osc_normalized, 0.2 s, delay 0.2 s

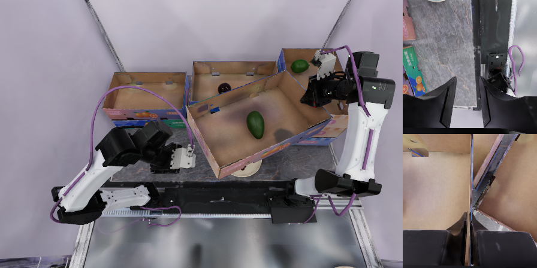R 276 -297 377, 65 35 -67, 42 -91 -7, 4. L 75 181 293, 9 -47 -88, -98 9 -15, 37. Camera -180 47 955, 49 3 -87, -1 -100 -5

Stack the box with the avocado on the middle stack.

[0.083, 0.007, 0.032, -0.035, -0.024, -0.025, 0.98, 0.120, 0.067, -0.051, 0.029, -0.022, 0.007, 0.15]
